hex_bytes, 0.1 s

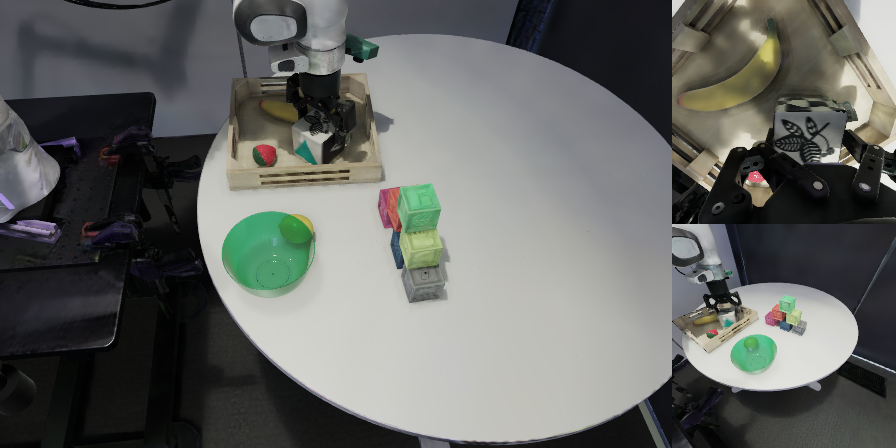R -25 719 759, 0 100 1, 80 1 -60, 88. Camera 783, 1 80 59, 100 -1 0

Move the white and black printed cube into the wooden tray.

80C8047A180080080000D
